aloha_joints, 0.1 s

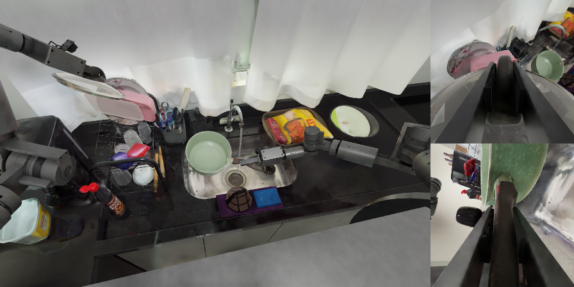R joints 138 -37 -163 -74 -25 -42 147, 528 -239 115, 11 97 -23, 33 -25 -91, 17. L joints 16 88 -73 -87 -27 118 -2, 695 242 534, 48 -46 -74, -69 -72 0, 16. Torso joints 294. Base. Head -11 52. Camera 61 -12 892, 61 -13 -78, -20 -98 0
[0.278, 1.531, -1.270, -1.514, -0.477, 2.060, -0.037, 0.17, 2.414, -0.648, -2.838, -1.288, -0.444, -0.727, 2.569, 0.17, 0.294, 0.000, 0.000, 0.000, -0.200, 0.899]

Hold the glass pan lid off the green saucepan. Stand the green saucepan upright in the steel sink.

[0.278, 1.531, -1.270, -1.514, -0.477, 2.060, -0.037, 0.00, 2.414, -0.648, -2.838, -1.288, -0.444, -0.727, 2.569, 0.00, 0.294, 0.000, 0.000, 0.000, -0.199, 0.899]
